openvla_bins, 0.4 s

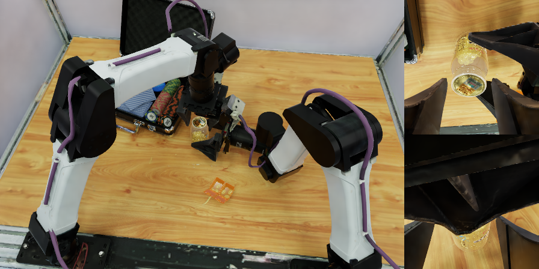R -2 -4 799, -94 -28 21, 35 -76 54, 75. L -6 -33 768, 3 38 92, 97 23 -13, 56. Camera 719, 0 -55 -84

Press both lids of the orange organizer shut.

161 130 105 102 143 137 216 127 120 110 129 128 128 166
